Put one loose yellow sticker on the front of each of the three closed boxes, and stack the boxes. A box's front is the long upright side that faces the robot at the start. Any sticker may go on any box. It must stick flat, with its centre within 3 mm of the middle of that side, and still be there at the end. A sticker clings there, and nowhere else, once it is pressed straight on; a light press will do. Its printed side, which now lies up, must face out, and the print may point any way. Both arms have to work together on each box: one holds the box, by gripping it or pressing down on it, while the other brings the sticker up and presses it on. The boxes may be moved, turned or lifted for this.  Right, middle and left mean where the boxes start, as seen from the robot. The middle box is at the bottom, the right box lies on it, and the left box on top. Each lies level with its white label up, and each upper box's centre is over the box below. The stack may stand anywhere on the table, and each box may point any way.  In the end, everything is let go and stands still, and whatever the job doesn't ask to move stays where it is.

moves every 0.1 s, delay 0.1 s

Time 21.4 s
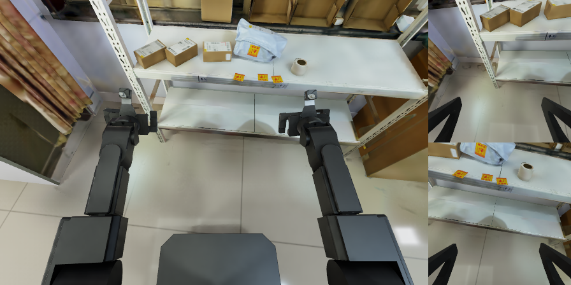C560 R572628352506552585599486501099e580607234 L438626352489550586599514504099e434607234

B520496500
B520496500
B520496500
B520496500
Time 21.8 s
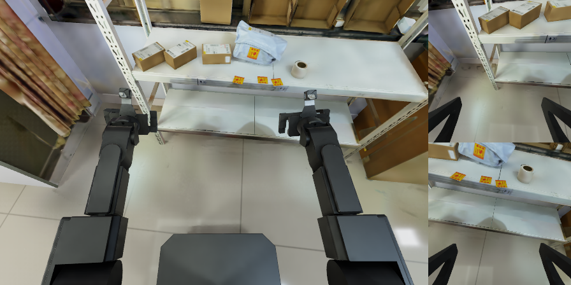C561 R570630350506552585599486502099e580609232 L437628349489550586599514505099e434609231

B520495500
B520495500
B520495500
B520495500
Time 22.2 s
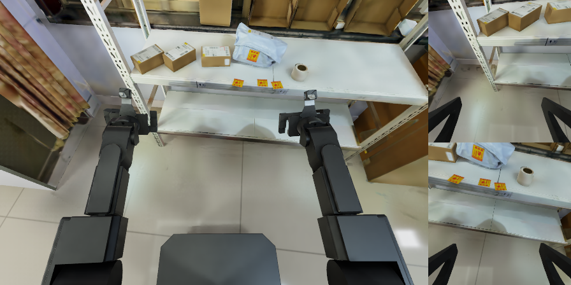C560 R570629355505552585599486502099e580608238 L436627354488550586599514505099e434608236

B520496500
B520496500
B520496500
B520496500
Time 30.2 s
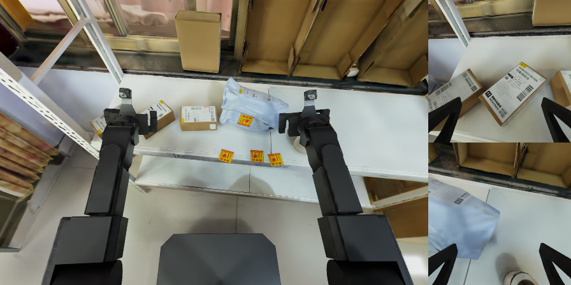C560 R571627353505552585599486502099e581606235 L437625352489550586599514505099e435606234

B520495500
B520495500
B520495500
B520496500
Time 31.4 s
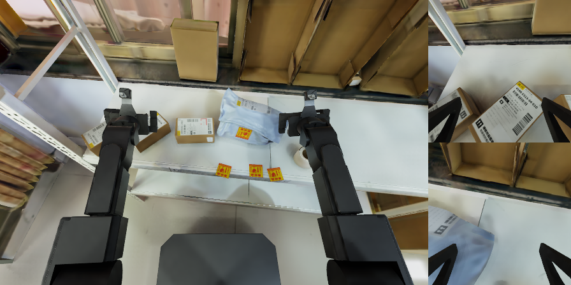C560 R569633353506552585599486501099e577612235 L435631353490550586599514504099e431612235

B520496500
B520496500
B520495500
B520495500
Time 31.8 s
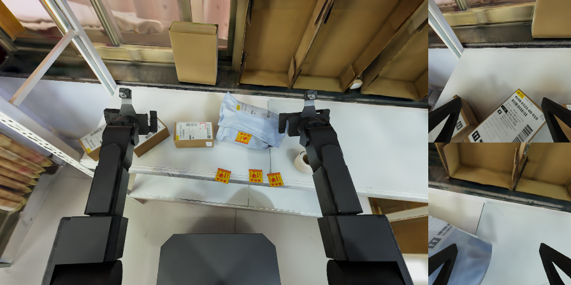C559 R572628352508552585599486499099e579607234 L439626355491550586599514502099e433607237

B520495500
B520495500
B520496500
B520496500
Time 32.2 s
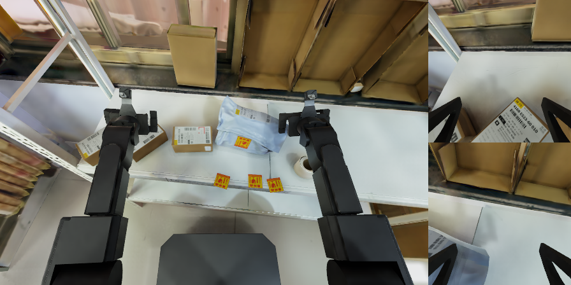C560 R573629351507552585599486500099e580608233 L439627353490550586599514503099e434608234

B519496500
B519496500
B519495500
B520495500
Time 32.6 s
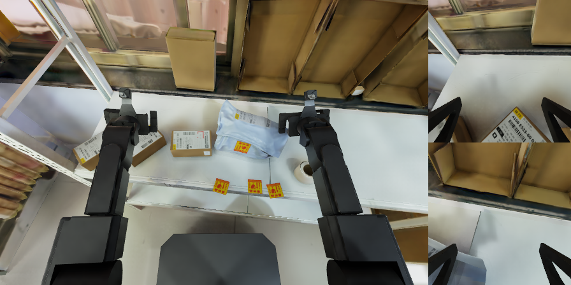C560 R571626355506552585599486502099e580605237 L437624355489550586599514504099e434605236

B520495500
B515496500
B510497500
B506498500
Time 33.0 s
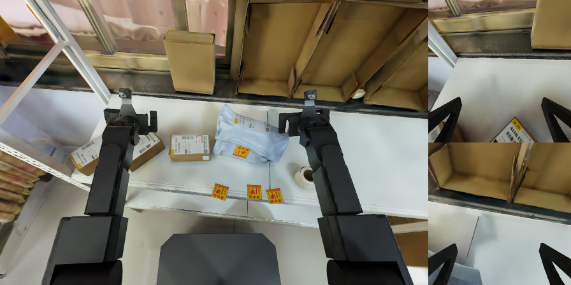C561 R570629352507552585599486501099e578608233 L436627353490550586599514503099e432608234

hold
hold
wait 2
R500494499498497498495 L501499499498502500500
R499489497496493497495 L502499498497503501500
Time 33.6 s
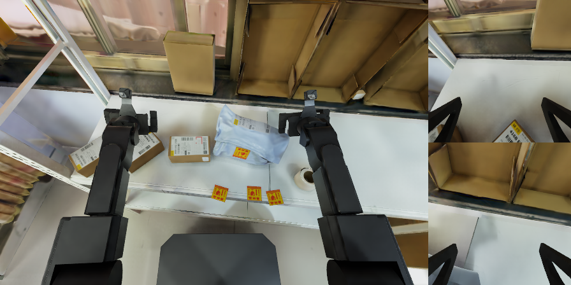C561 R569630350506554584599486502098e579608233 L436628352491552585599514503099e431608234

R498482486494486492495 L502498496495507502500
R499479476492480488495 L503498494491512502500
R501487467491478486495 L502495494489514503500
R498497463489477485495 L502494493488515504500
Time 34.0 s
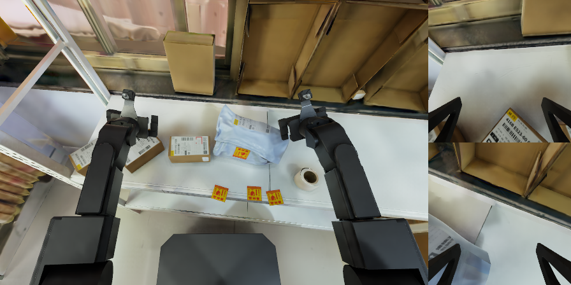C561 R565627342492565575593478529090e588605231 L438631348501564577598514486099e425606235

R492504462488477486495 L506492496489516504500
R493506463489477487495 L505491497490516504500
R494507464489476487495 L504494497489516504500
R496509463488476486495 L503498496487516504500
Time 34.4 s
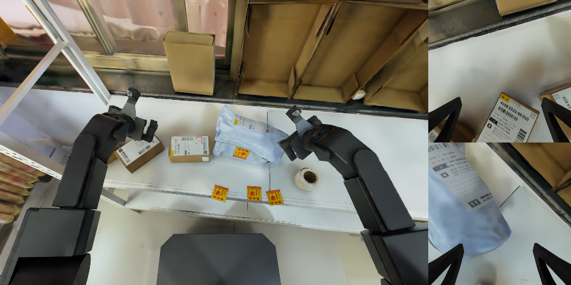C561 R559631326481580556572472563082e600599229 L441631344515577562591513461099e416601239

R496509464488476486495 L502501496487515504500
R495507465489476486500 L500503496488515504500
R494508466488477487500 L500506496488514504500
R494506469489477487500 L497507498489512504500
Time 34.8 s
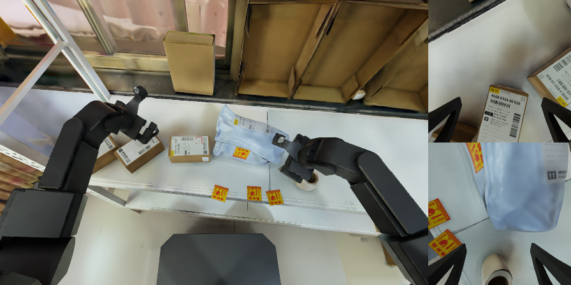C561 R554638308481593531541479589077e608594231 L443632341523587542579508439099e410596247

R495509470489476487500 L499506499490511503500
R496513469488476487500 L497506499490510504500
R500518474489479487500 L497507500492508503500
R502523478489481488500e505488529 L496507501493506502500
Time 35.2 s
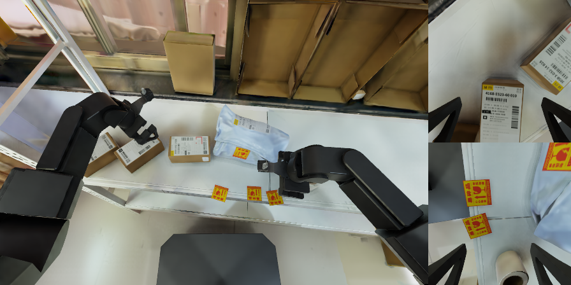C561 R549643295490599510505490599077e609592239 L444635341526593528569502428099e407592254

R504526486490485490500e503489529 L496512499495503501500
R511528494493487490500 L496515501e495493506
R514528500496495493500 L496515499e496495503
R509526502498500497500 L495512499499501503500
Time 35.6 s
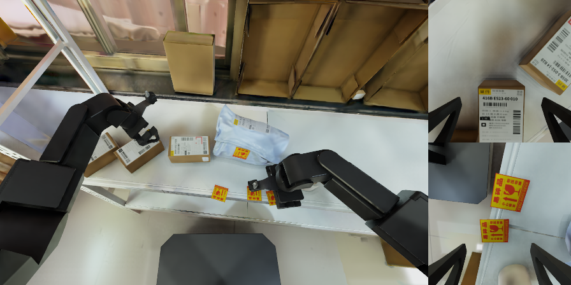C561 R549654291499600499487501599077e608590247 L444641340527594523567499425099e407591256

R504518500 L496505502
R501512499e499498506 L498503501
R501505500e501496506 L499500501
R505502502 L499499501
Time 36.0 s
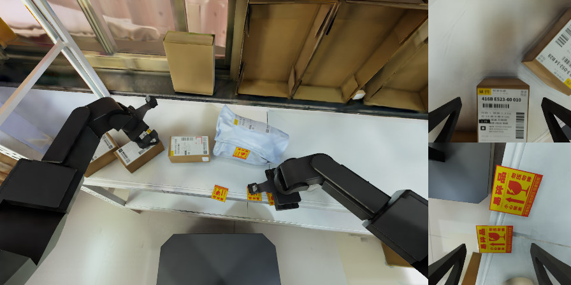C561 R549660289499600497487502599077e608591248 L443643340526594523567500426099e406591257

R506499505 L499498501
R507499505 L499498501
R506499504 L499498501
R507499504 L499498501
R505499503 L499498502
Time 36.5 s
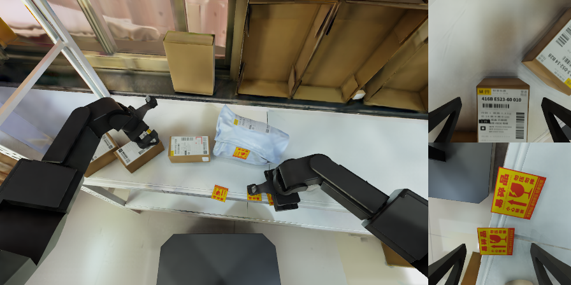C561 R549659290499600498487502599077e607590248 L444643340526594523567500426099e406590257

R504499502 L499498502
R502500501
hold
hold
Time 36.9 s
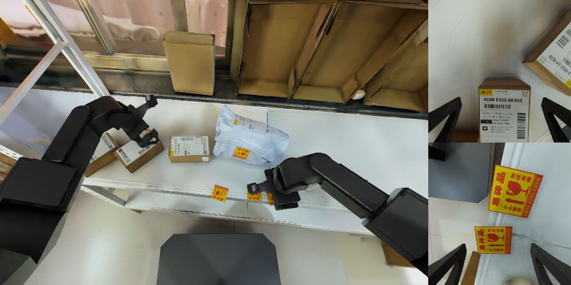C561 R549659290499600498487502599077e607590249 L443642341526594523567500426099e406590257

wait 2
R502501499 L501502499
R504504498 L502504498
R505506497 L503506497
R506508495 L504508496499501499500
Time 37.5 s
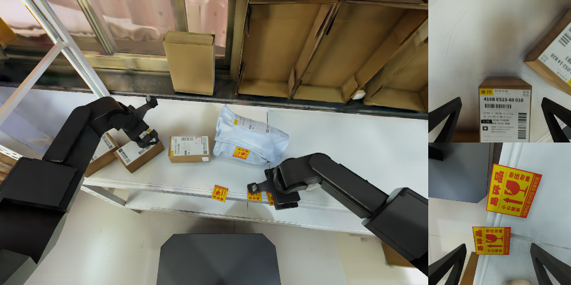C561 R549660291499600499487501599077e607590249 L443643341525594523567501425099e406590257

R505508495 L504508496
R504508496 L502507497
R503506496 L502510498
R501505496 L503515498
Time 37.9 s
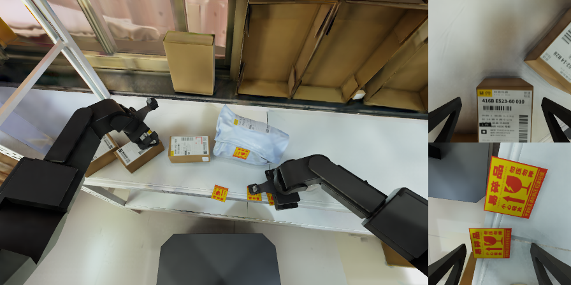C561 R551663291499600499487501599077e607590249 L443646341525594523566501425099e407590257

R500504497 L504518497
R500503497 L505518498
R499502496 L506515498
R499501496 L505513499
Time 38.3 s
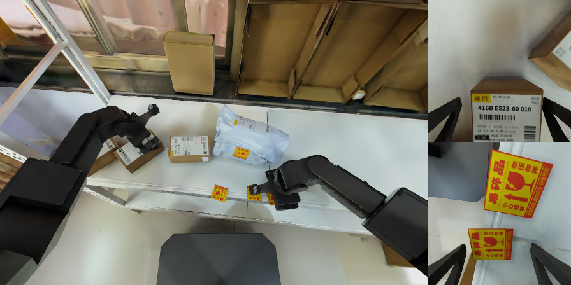C561 R551663291500600499487501599077e607590249 L442653340524594522566500425099e407590258

R499501497 L505509500
R499501497 L506507500
R498501497 L506504501
R498501497 L506503501
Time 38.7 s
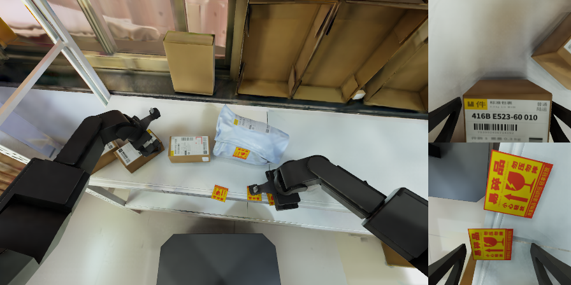C561 R551663291500600499487501599077e607590249 L442656339524594522566500425099e408591258

R499501497 L506501502501500499460
R499501496 L506500501500500499460
R499501496 L507499500500500499471
R498501496 L506499501500500499484
